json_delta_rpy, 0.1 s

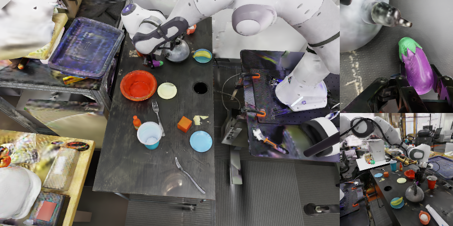R 657 -177 20, -21 -2 -98, 20 98 -6, 36. Camera 524 568 943, 3 -44 -90, -100 -5 -1

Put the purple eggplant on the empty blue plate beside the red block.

{"arm": {"position": {"x": 2.3, "y": 1.2, "z": 10.4}, "grip": 0.00}}
